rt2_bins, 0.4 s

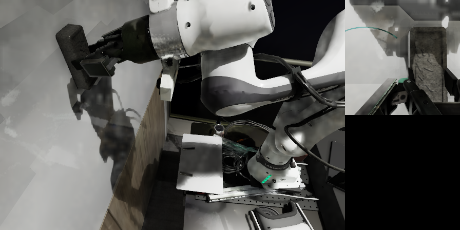R 578 172 700, 94 -1 -35, 1 100 0, 45. Camera 343 506 936, 10 -66 -75, -99 -16 0

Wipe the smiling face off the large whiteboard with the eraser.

0 127 83 127 128 126 128 240
